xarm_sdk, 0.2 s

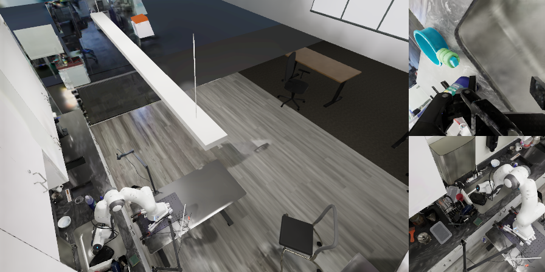R 476 -159 213, -14 -79 -60, 61 40 -68, 68. Camera 81 1093 2381, -38 -58 -72, -84 54 0
arm.set_servo_cartesian([475.9, -159.3, 213.3, -131.2, 25.1, 149.2])
arm.set_gripper_position(654)

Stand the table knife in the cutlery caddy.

arm.set_servo_cartesian([484.6, -130.6, 221.9, -137.2, 16.3, 158.0])
arm.set_gripper_position(656)
